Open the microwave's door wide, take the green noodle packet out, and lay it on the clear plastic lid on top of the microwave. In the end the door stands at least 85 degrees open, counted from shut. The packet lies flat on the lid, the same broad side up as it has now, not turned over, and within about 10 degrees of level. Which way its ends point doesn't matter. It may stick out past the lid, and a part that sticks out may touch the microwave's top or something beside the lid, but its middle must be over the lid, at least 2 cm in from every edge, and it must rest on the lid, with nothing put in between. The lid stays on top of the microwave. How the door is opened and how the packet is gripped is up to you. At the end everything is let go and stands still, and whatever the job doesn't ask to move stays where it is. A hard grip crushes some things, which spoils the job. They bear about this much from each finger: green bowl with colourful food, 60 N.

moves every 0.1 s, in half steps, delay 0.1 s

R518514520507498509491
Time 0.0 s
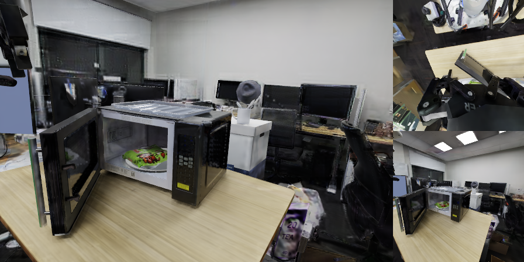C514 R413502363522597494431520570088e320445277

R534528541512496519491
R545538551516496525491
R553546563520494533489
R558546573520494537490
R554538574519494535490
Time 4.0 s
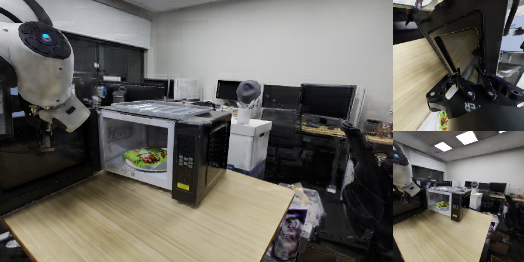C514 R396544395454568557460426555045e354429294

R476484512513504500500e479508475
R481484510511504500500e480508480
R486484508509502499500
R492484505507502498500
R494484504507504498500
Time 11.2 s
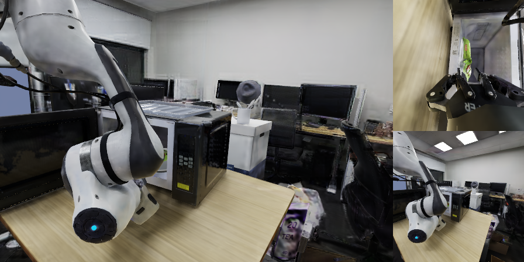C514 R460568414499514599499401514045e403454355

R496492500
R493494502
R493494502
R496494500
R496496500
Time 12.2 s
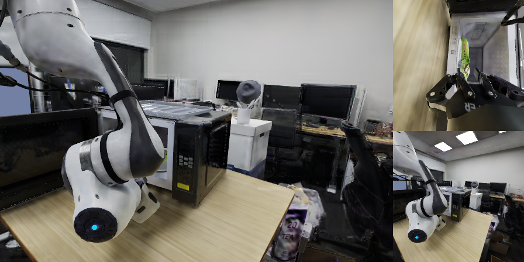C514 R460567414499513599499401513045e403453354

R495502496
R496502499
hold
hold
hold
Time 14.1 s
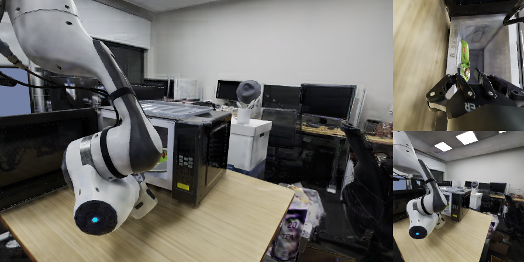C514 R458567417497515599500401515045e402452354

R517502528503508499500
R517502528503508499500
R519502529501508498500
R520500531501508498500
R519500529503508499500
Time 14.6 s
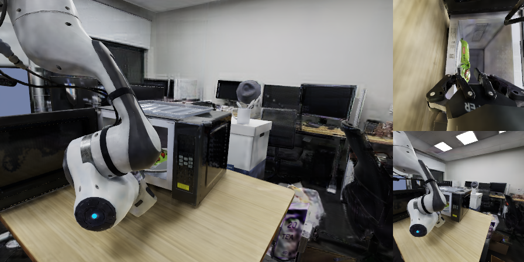C514 R457567420498515599500401515045e401452354

R521500525503506499500
R520502520503506499500
R522508517503506499500
R522516517500506500500
R520520514500506500500
R520524514503506499500
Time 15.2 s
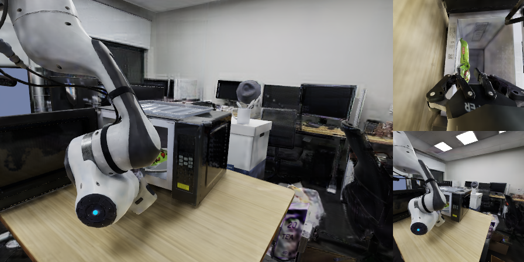C514 R457567421499515599500401515045e401452355

R522528515503506499500
R522532515503506499500
R523530513503506499500
R523528513503506499500
R523524513503506497500
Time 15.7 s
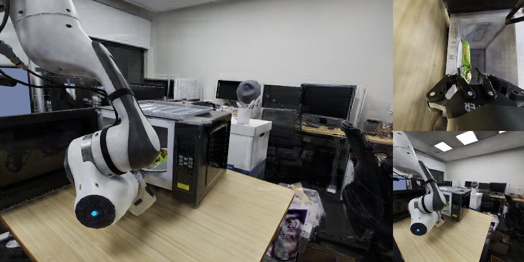C514 R457568422499515599501401515045e401452355

R525522514503504497500
R523520513503504497500
R524520511503504497500
R520522510
R511518506
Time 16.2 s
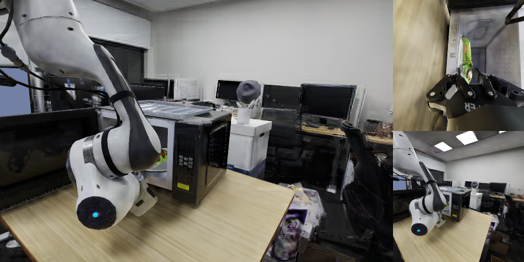C514 R459569422501514599501401514045e401453356

R511518506
R500500500500500500500
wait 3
R487500501
R473500505
R464500506499500497500
R455500507
R448500508
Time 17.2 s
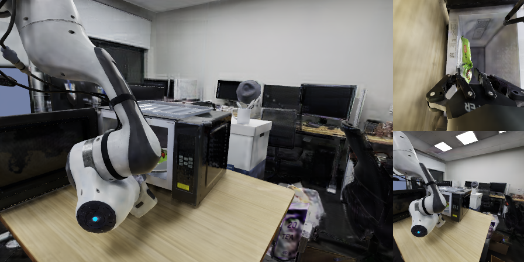C514 R458569422501512599502401512045e402454356

R452500514
R461498518
R470498517
R475498521495500496500
R480500525494500498500
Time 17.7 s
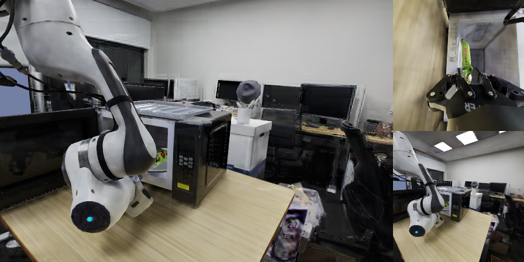C514 R456569424501511599502401511045e401454357

R480500525494500498500
R481502523494500498500
R482502519494500498500
R485504511494500498500
R487506506494500498500
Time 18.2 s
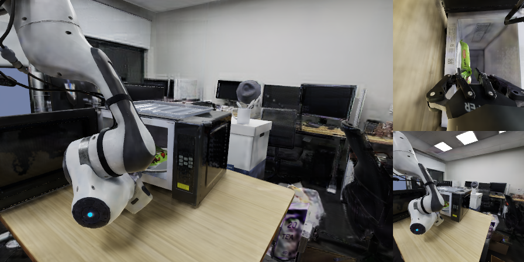C514 R455568426501511599501401511045e400453357

R489506502494502498500
R489506500494502498500
R489506500
R490504498
R489504496
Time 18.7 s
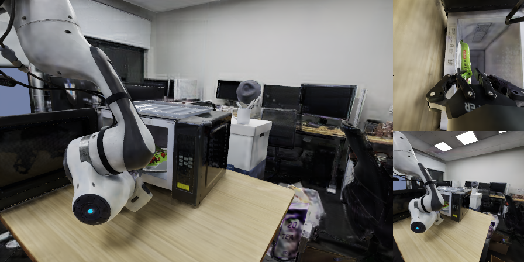C514 R454568427501512599501401512045e399453357

R489504494
R489504494
R489504494
R489504494
R495504496498500499460
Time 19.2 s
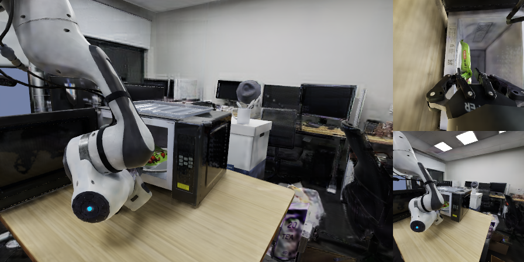C514 R454568428501513599500401513045e399452357

R500504500498500499460
R500504500498500499460
R502494501502498501470
R503494499502498501476
R503494499502498501476
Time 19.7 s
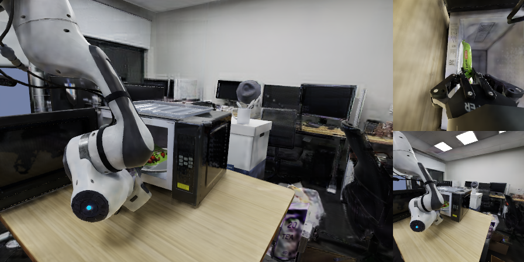C514 R454569428502515599500401515024e399452357

R503494499502498501476
R503494499
R503494499
R503494499
R503494499
R503494499
R503494499
R503494499
R503494499
R502494501
R500494500
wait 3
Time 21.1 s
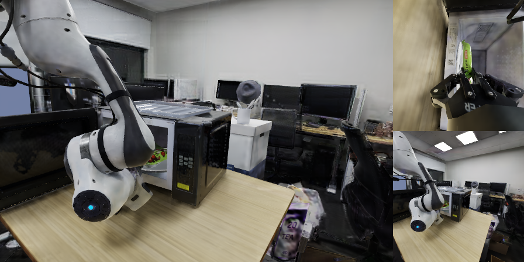C514 R454568428501514599500401514024e399452357

hold
hold
R494484483
R487466467
R477460442
R468454420502500501490
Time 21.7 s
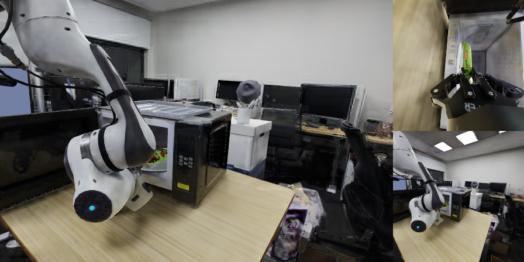C514 R454568426499515599500401515024e399452356

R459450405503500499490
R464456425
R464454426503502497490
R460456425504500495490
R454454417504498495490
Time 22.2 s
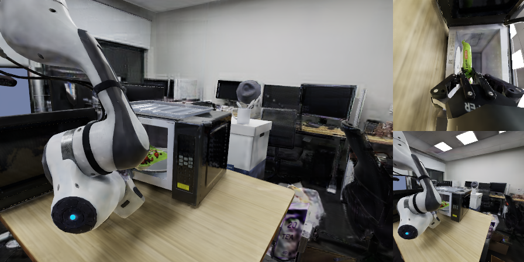C514 R450564412496515599502401515024e398447350

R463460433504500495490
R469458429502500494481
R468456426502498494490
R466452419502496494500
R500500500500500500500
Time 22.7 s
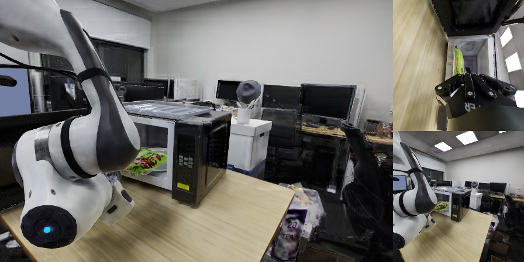C514 R446558399492515599502401515000e397443343

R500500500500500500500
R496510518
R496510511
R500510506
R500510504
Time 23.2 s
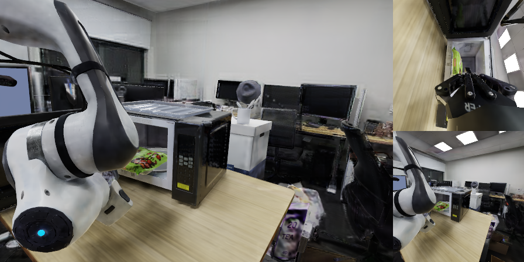C514 R445556397490514599502401514000e397442341

R500510504
R515522506498496499514
R529532507499490497514
R544542508499484497528
R551548506499480497516
R537542503499484497514
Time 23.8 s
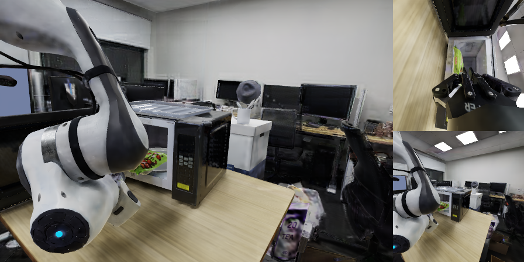C514 R449559398487514598500401514020e400445343

R535540503501484498516
R529532502501486498514
R529526502501486498514
R522518500501490498500
R519516501500492500514
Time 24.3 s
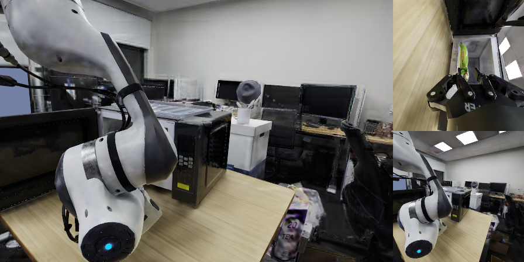C514 R455565398479515597498401515042e408453348

R517514500502492501514
R517512500503492499514
R517512500503492499500
R519514501503492499500
R517514500501492498500
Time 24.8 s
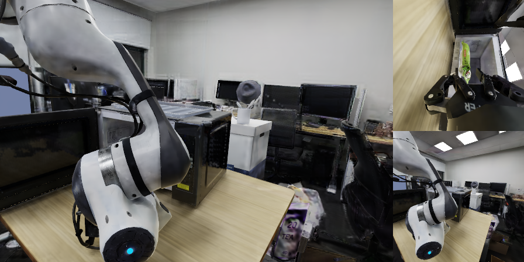C514 R458567398475515596497401515056e411457349

R513510500500494500500
R508506501
R504502501
hold
hold
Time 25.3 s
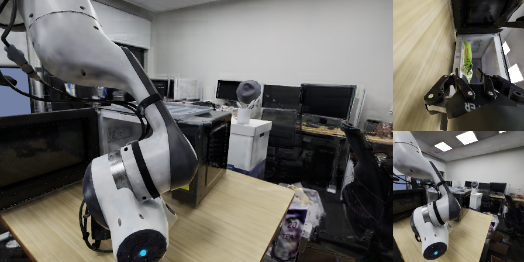C514 R459568398473515595496401515056e413459350

hold
hold
hold
hold
hold
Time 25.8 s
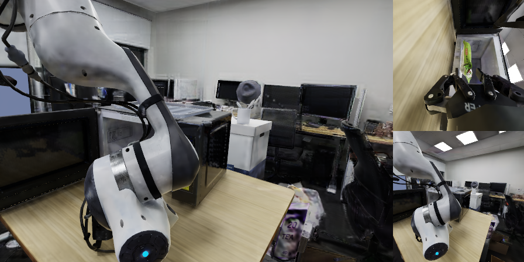C514 R460568398473515595497401514056e413460349

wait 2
R496502518
R489502534
R486504548
R488506555
R494506549
R500504545497506497500
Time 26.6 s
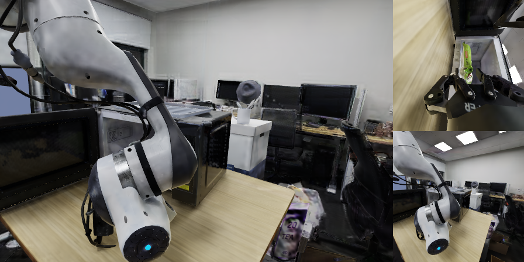C514 R456569403469513594497401513056e413460350

R504502540499508497500
R506500536499508497500
R507502533498510499500
R507502533496510499500
R507502533496510499500
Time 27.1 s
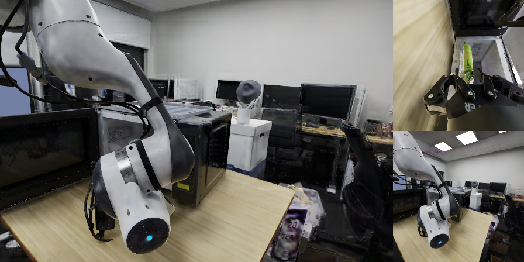C514 R455569408468513594497401512056e412460352

R504500534496508499500
R507498528496508499500
R509498522497510497500
R511498517497510497500
R511498515497510497500
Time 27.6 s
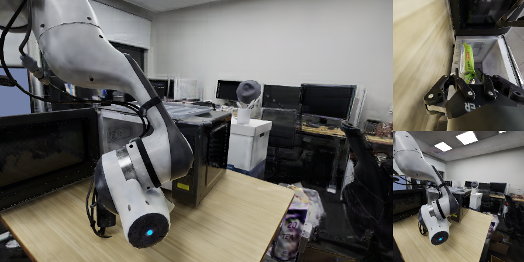C514 R454570411468513594496401513056e412460353

R510496512498510499500
R510496512498510499500
R505496510498508499500
R500496506
R497494501
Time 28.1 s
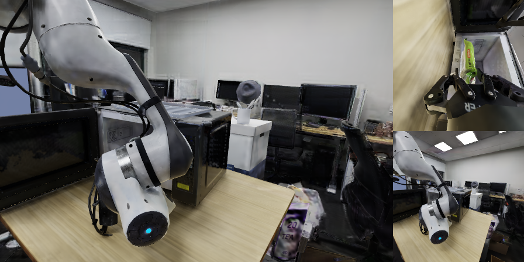C514 R456570413471514595496401513056e411460353

R495492496
R496494494
R498494493
R500498496
hold
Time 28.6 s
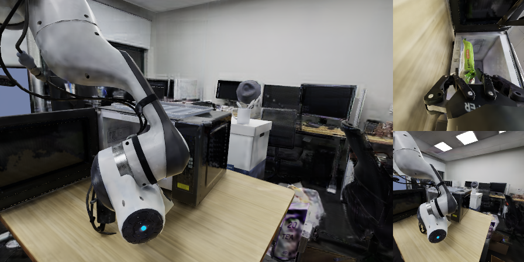C514 R455569413472514595497401514056e410459353

hold
hold
hold
hold
hold
hold
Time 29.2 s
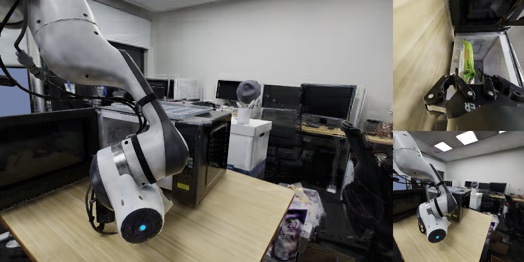C514 R455569413472514595497401514056e410459353

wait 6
R502498501500500500460
R502494501500500500460
R502494501500500500460
R502494501500500500460
R502494501500500500472
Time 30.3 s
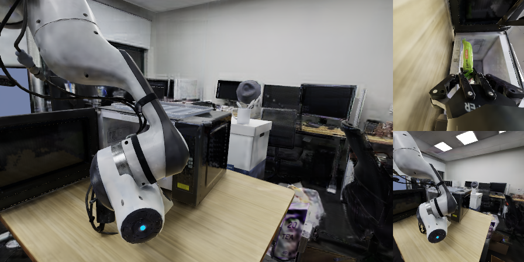C514 R455569413473514595497401514029e410459353

R502496501500498500472
R502496501500498500472
R501496503
R499496502
R499496502
R499496502
R498496499
hold
R496498499
